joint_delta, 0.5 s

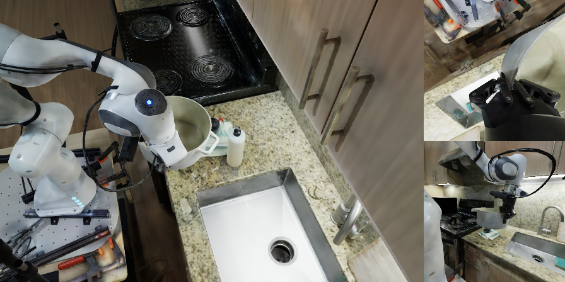R joints -27 -30 -2 -149 10 117 -7, 341 -144 253, 3 16 -99, 43 89 16, 7. Camera 312 -738 1149, 17 57 -80, 96 -28 0

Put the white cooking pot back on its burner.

R545389553413550513574493
